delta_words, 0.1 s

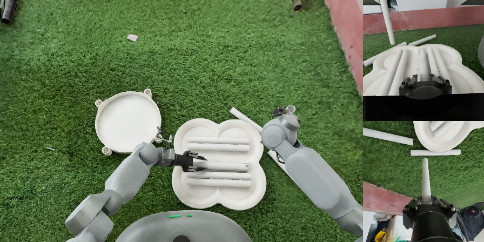R 404 921 418, 44 70 57, -77 -3 64, 28. L 103 1162 268, 85 53 -1, -4 5 -100, 37. Camera 1211, -1 92 38, 100 1 0

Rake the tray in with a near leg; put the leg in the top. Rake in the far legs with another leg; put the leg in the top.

R right 4 up 44 away 8 tipnear 1 cw 1 tipleft 5 close 28 L right 0 open 4
